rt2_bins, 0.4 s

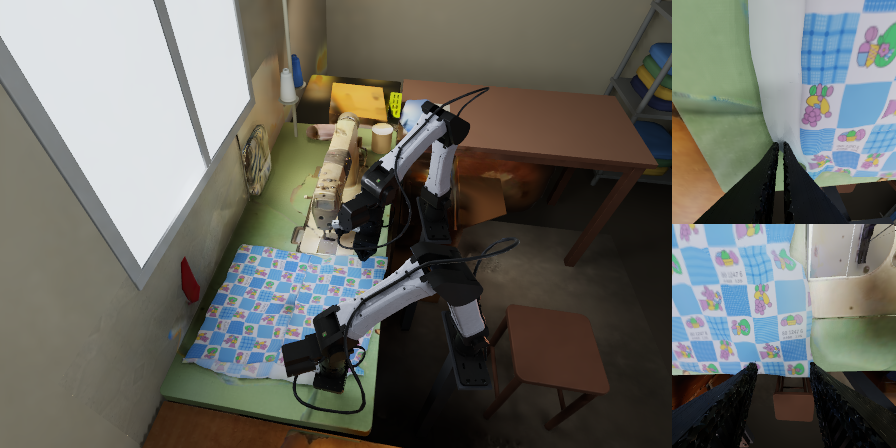R 248 -35 88, 9 5 -99, -23 -97 -7, 57. L 341 322 43, 0 -3 -100, -23 -97 3, 8. Camera 337 680 964, -1 -68 -73, -100 1 0

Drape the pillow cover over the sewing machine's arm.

0 135 128 125 128 128 128 102 133 145 128 128 127 130 255
